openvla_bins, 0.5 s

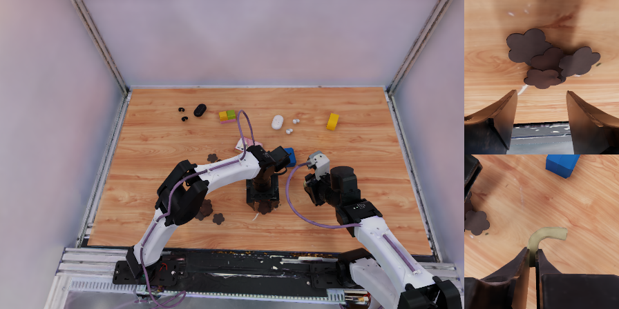R 244 106 943, -38 -27 89, 85 -47 22, 9. L 105 172 990, 13 52 84, 99 -5 -12, 52. Camera 973, -5 -51 -86

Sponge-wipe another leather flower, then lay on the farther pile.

128 128 128 128 128 128 0 128 132 134 128 128 128 146
